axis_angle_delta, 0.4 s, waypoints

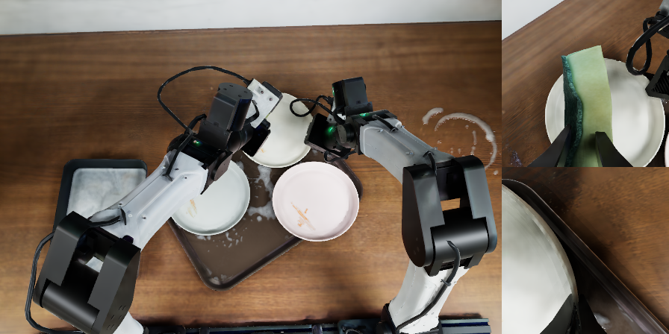R 422 -133 24, 31 33 -89, -27 -87 -41, 3. L 425 -5 144, 63 -41 -66, -62 -78 -11, 17. Camera 32 21 894, 35 -1 -93, -3 -100 0

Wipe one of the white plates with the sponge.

right position: 0.0 -0.3 0.0; rotation: -0.92 -0.04 -0.40 0.5; gripper: 0.0
left position: -6.8 -1.0 -0.4; rotation: -0.13 0.48 -0.87 0.2; gripper: 0.0
